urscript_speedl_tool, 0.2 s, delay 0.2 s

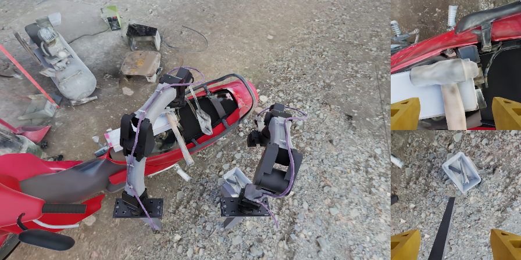R 288 840 445, -7 99 11, 100 7 3, 58. L -118 772 625, -26 89 38, 95 15 29, 60. Camera 1544, 0 85 53, 100 0 0

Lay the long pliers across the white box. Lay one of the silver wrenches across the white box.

speedl(in_tool([-0.036, 0.023, 0.279, 0.07, -0.13, -0.21]), a=5) # right
rq_move(151) # right
speedl(in_tool([0.019, 0.073, -0.033, -0.04, 0.13, 1.55]), a=5) # left
rq_move(52) # left
